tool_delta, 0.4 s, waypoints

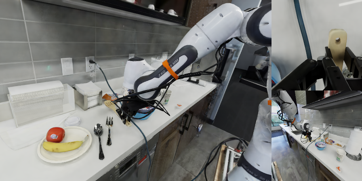R 2 461 626, -3 100 6, -82 1 -57, 25. Camera 535, 5 40 91, 99 -11 0

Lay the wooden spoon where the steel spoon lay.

R502496534499500497475
